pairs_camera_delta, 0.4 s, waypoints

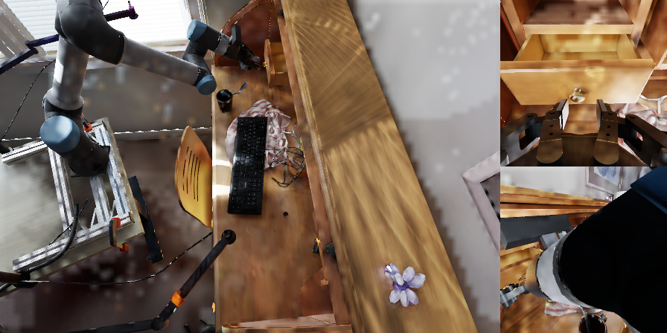R 28 -442 1151, 82 21 54, 6 89 -44, 35. Camera 1030, 0 -46 -89

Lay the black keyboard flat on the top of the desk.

position x=-30 y=+120 z=-51 rotation rx=+14.7 ry=+4.5 rz=+24.9 grip=-1
